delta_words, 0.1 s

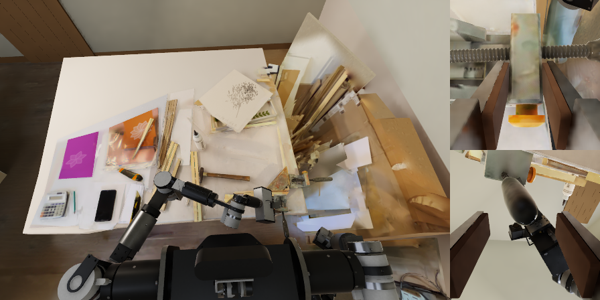R 272 999 44, -35 -7 94, -91 26 -32, 41. L 232 989 190, 65 76 1, 1 0 -100, 19. Camera 1038, -2 89 46, 100 2 0

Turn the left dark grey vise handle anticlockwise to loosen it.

R left 11 up 2 near 4 tipnear 9 tipleft 23 open 1 L right 0 close 13
